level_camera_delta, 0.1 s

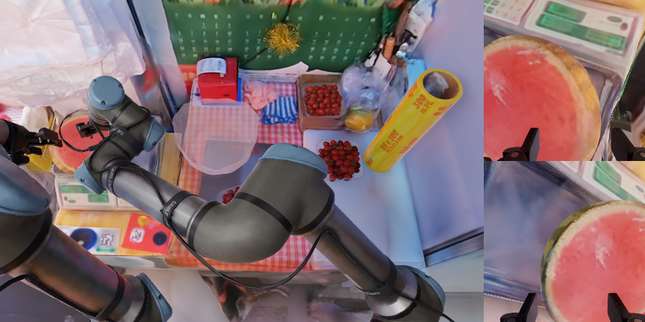R -412 891 534, -38 90 19, -82 -24 -52, 68. L -565 905 484, 22 94 27, -93 28 -23, 68. Camera 979, 1 90 44, 100 -1 0

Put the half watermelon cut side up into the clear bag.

R495511502500500500501 L500500500500500500499
